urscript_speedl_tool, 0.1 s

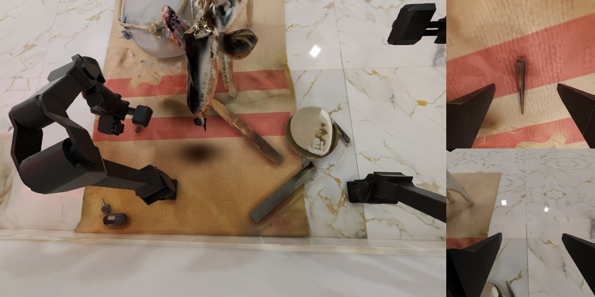R 395 345 342, 2 67 75, 100 0 -2, 86. L -349 578 236, 0 100 -2, -96 1 26, 86. Camera 619, -6 97 22, 100 6 0

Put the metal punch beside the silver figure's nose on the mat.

speedl(in_tool([0.000, 0.000, 0.000, 0.00, 0.00, 0.00]), a=5) # right
rq_move(0) # right
speedl(in_tool([0.006, 0.000, 0.002, 0.01, 0.00, 0.04]), a=5) # left
rq_move(0) # left
